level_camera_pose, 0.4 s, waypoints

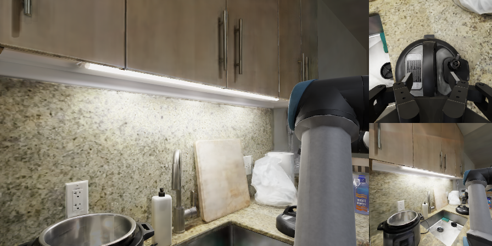R 525 257 1020, -19 92 33, 87 0 49, 58. Camera 436, 0 -2 100, 100 0 0
R631564505481592533587500549058

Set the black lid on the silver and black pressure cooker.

R628584509481593533587500549058
